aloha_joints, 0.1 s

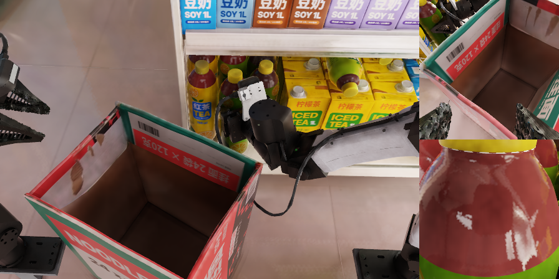R joints 62 101 50 34 35 8, 310 -49 292, 88 42 -24, 44 -90 4, 69. L joints -36 52 91 -85 34 32, 72 252 501, 13 -79 -60, -99 -14 -2, 51. Camera -267 -15 925, 60 2 -80, 4 -100 0
[-0.627, 0.899, 1.584, -1.489, 0.600, 0.558, 0.54, 1.081, 1.764, 0.874, 0.585, 0.602, 0.148, 0.73]

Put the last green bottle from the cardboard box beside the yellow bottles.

[-0.627, 0.899, 1.584, -1.489, 0.600, 0.558, 0.55, 1.070, 1.844, 0.872, 0.717, 0.586, 0.136, 0.29]
